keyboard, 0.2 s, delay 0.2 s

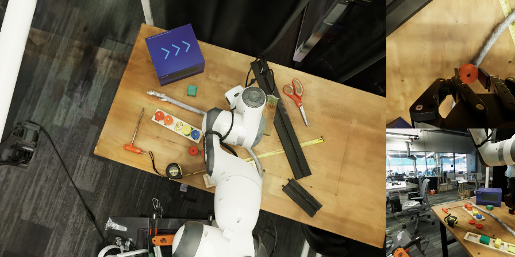R 177 1285 248, 2 100 -2, -25 -2 -97, 36. Camera 1374, 0 99 17, 100 0 0

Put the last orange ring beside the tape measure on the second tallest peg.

> a25 w1 e1 x16
